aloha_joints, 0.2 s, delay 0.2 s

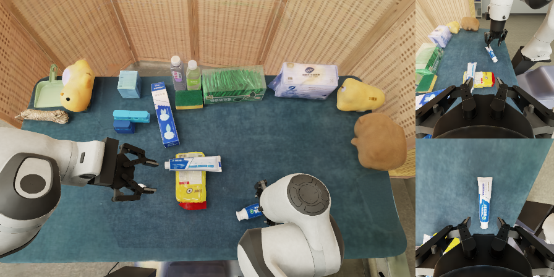R joints 20 -15 -11 -168 -7 153 39, 329 -188 112, 1 -1 -100, -93 -37 0, 66. L joints -35 -29 38 -159 -39 133 68, 370 130 238, 5 -71 -71, -100 -8 1, 57. Camera 263 -20 831, 35 2 -93, 8 -100 1
[-0.611, -0.502, 0.666, -2.779, -0.679, 2.317, 1.184, 0.67, 0.344, -0.264, -0.185, -2.930, -0.127, 2.671, 0.688, 0.77]

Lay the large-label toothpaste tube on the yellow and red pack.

[-0.611, -0.502, 0.666, -2.780, -0.679, 2.318, 1.184, 0.68, 0.359, -0.025, -0.199, -2.927, -0.041, 2.902, 0.610, 0.77]
